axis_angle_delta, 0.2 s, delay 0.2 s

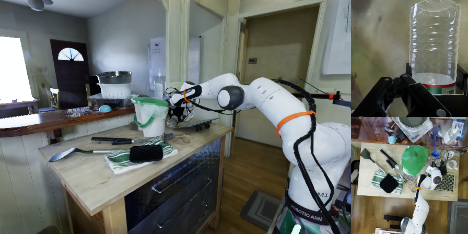R 863 -273 32, 48 -5 -88, -81 -41 -42, 60. Camera -3 635 403, 66 -71 -26, -73 -68 0

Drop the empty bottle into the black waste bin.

position: -6.2 2.7 5.8; rotation: 0.57 0.75 -0.35 2.6; gripper: 2.0
